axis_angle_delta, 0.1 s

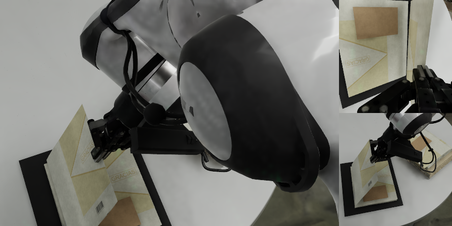R 496 256 163, -10 58 -81, -14 80 59, 4. Camera 1 217 1032, 54 -9 -84, -17 -98 0

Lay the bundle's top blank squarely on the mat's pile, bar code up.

position: 0.2 -0.4 -0.9; rotation: 0.26 -0.85 -0.45 0.2; gripper: 0.2
